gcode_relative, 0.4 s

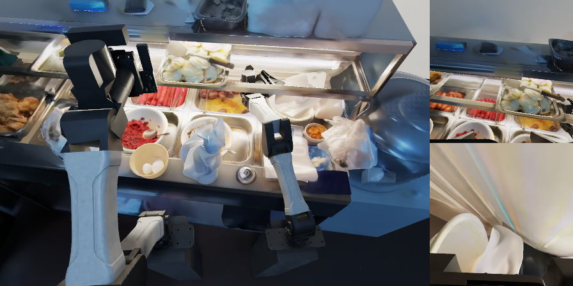R 641 -280 75, 55 -83 -11, -12 -21 97, 37. L 285 224 472, 98 -1 -21, 0 -100 2, 74. Camera -164 47 842, 55 -1 -83, -4 -100 -2

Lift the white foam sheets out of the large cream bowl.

T1 G91 G1 X-2.8 Y4.9 Z19.8 A-6.1 B2.5 C0.0 S4.2
